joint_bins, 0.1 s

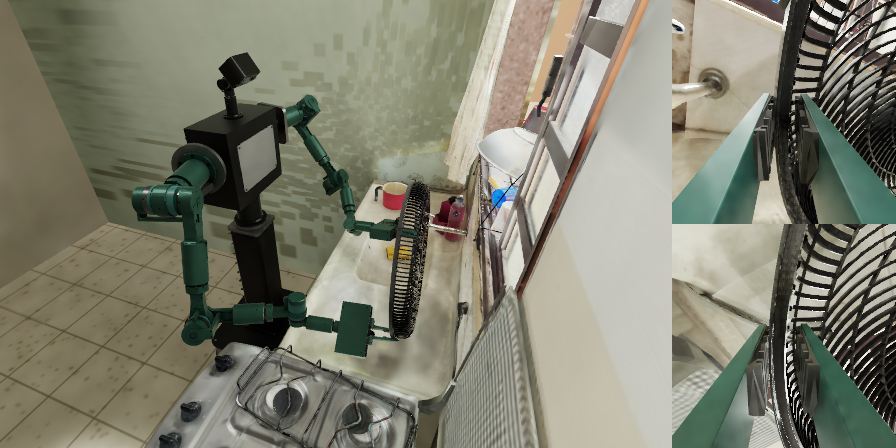R joints -88 67 77 -90 -79 20 -49, 643 -347 127, 99 14 1, -13 87 47, 17. L joints 46 91 -11 -39 72 63 -146, 629 97 192, 97 -17 20, -22 -94 25, 13. Camera 702 -1007 962, -28 78 -56, 94 34 0

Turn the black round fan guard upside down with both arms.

128 128 127 128 130 130 126 115 128 128 128 128 128 128 128 0
